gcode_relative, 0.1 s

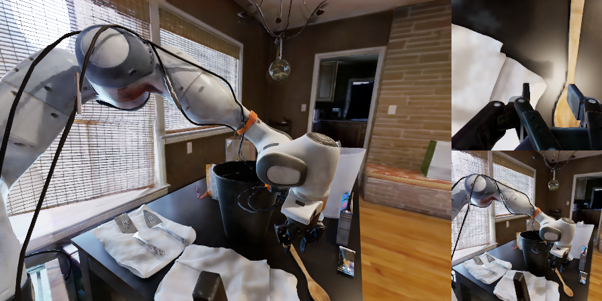R 595 -314 109, 14 17 -97, 78 -63 0, 45. Camera 85 -525 510, 70 68 -21, 70 -71 1

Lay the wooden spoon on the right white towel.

G91 G1 X4.4 Y-2.0 Z-3.1 A0.1 B0.0 C-0.1 S44.6
